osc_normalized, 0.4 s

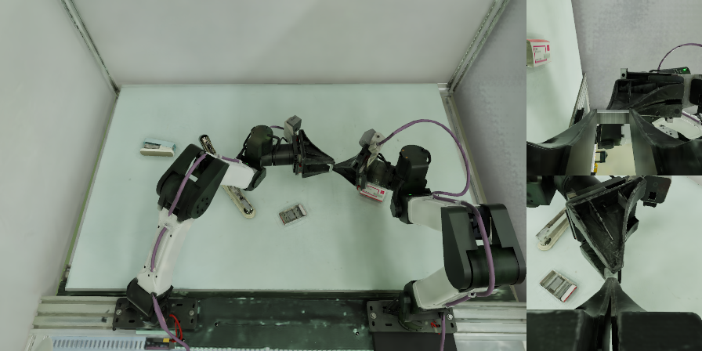R 343 -143 146, 49 86 -15, 87 -50 -2, 0. L 361 -120 138, 10 -100 -3, 4 -2 100, 33. Camera -180 13 973, 51 3 -86, 2 -100 -3

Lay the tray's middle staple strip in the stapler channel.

[-0.191, 0.152, -0.064, -0.051, 0.051, -0.176, -0.45, 0.065, 0.327, 0.041, 0.166, -0.256, 0.030, 0.37]
